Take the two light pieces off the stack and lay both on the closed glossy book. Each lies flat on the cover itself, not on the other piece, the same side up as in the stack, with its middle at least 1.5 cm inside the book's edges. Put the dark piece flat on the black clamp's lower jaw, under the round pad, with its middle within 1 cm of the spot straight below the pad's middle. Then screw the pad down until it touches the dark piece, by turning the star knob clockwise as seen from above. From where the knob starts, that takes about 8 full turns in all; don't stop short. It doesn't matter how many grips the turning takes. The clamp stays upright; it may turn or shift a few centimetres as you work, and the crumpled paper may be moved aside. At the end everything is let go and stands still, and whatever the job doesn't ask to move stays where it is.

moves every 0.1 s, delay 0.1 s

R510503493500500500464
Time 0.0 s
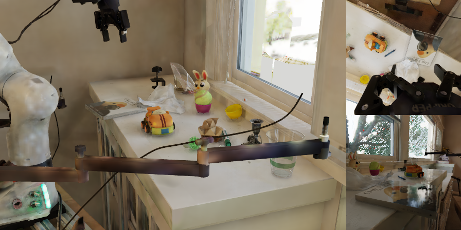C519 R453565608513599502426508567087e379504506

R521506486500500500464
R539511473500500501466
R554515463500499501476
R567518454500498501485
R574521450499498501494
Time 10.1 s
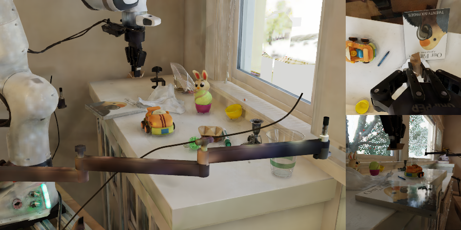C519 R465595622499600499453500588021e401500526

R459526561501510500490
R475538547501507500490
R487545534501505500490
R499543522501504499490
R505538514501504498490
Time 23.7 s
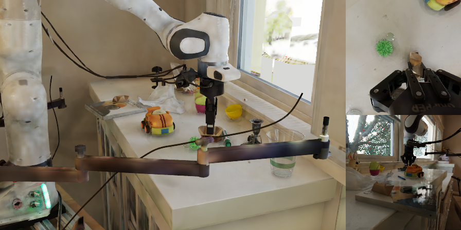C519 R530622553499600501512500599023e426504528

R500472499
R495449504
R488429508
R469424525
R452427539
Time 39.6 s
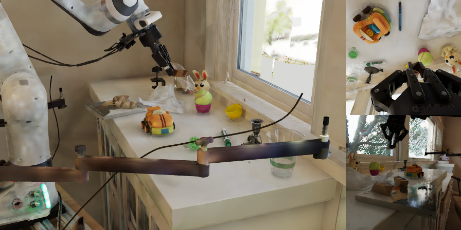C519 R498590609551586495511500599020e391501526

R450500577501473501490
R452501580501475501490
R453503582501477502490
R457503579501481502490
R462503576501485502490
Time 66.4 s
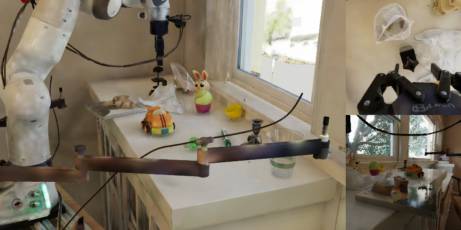C519 R487597668501600498504498400075e440520559

R494519504502532501500
R494520505502519501500
R494514505502509501500
R494508506502505501500
R494503507502503501500
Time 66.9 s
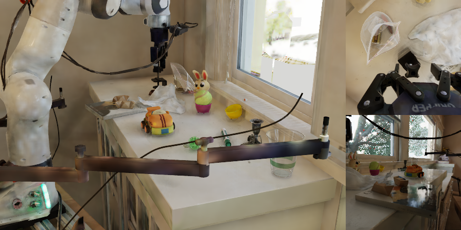C519 R487603668501600498472498404075e440520560

R494500507502503501500
R494500507
R494500507
R495500506
R496501504
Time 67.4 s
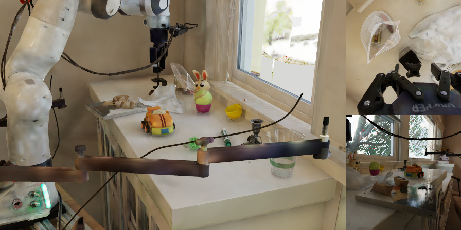C519 R486604669500600499470499405075e439520560

R498500502
hold
hold
hold
R500500500500500500460
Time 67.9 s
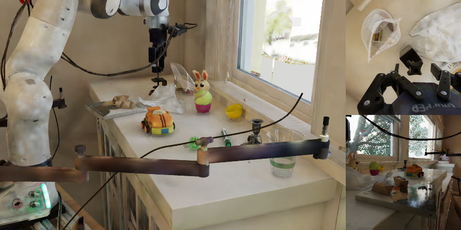C519 R485604670500600500469500405075e439520560

R500500500500500500460
R500500500500500500460
R500500500500500500470
R500500500500500500479
R500500500500500500488
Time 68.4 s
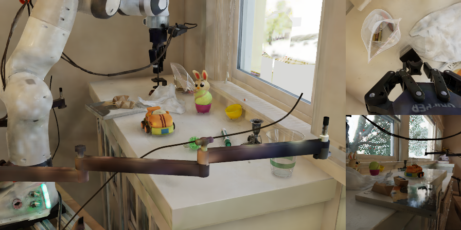C519 R485604670500600500469500405041e439519560

R500500500500508500500
R500500500500516500500
R500500499500536500500
R500500499499553500500
R500500499499565500500
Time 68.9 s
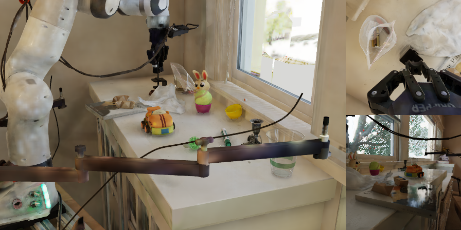C519 R485604670499600500448500414034e438519560

R500500499499570500500
R500500499499573499500
R501500499499574499500
R501500499499574499500
R500501499499574500500
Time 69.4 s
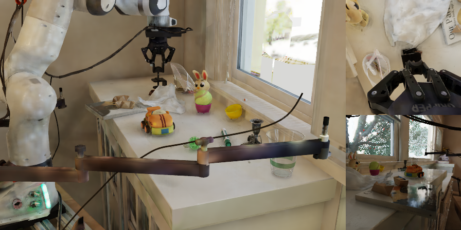C519 R485604670499600500401499490034e436519562

R499501499499574500500
R499501499499574500500
R499501499499574499500
R499501499499574499500
R498502499499574500500
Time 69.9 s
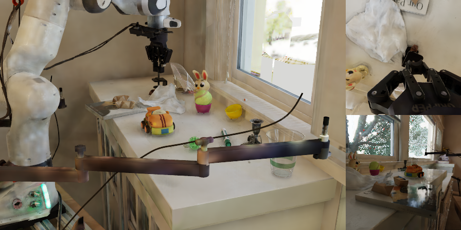C519 R486603670499600501436499577034e433518563

R498503499499573500500
R497503498499573500500
R497504498498573500500
R496504498498574500500
R496504498498574501500
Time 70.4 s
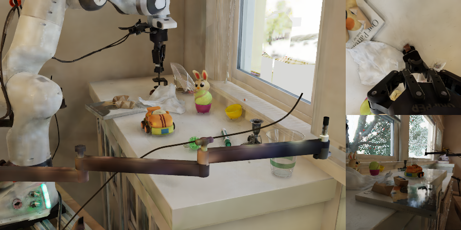C519 R486603670500600501528499596034e430518564

R496504499499574501500
R496504499499573501500
R495504499499573500500
R494504499498573501500
R493504499498551501500
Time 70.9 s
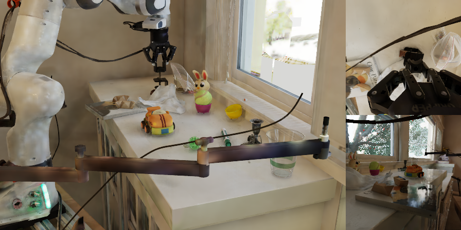C519 R487603670500600501592499539034e428517565

R493504499498528501500
R493505499498512501500
R493505499498504501500
R493505499
R493505500
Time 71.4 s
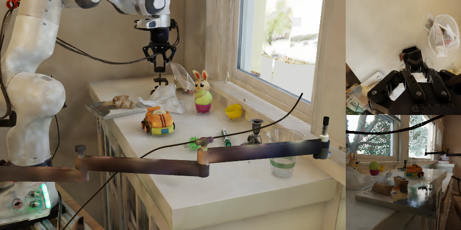C519 R487603670500600501600500496034e427517566

R493505500
R494504499
R495504499
R497503499
R498503499
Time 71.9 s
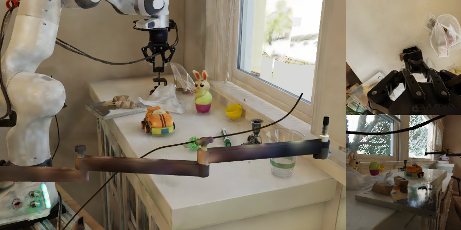C519 R486603670500600501600500495034e427517566

R499502499
R500502499
hold
hold
R501502500500500500540
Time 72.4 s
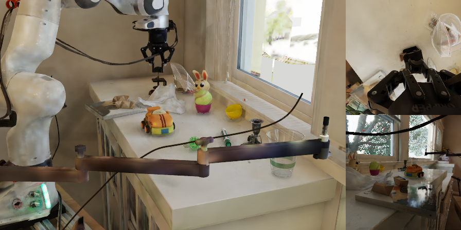C519 R485604670500600500600500496034e427517566

R501502500500500500540
R502501501500500499540
R503499502501500499531
R503497503501492499523
R503496503501484499514
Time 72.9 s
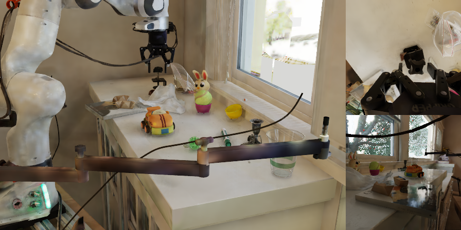C519 R485605669499600499600501496061e427518566

R503496503501461499505
R504496502502441499500
R505496501502428500500
R506496500502424500500
R506496500502442500500
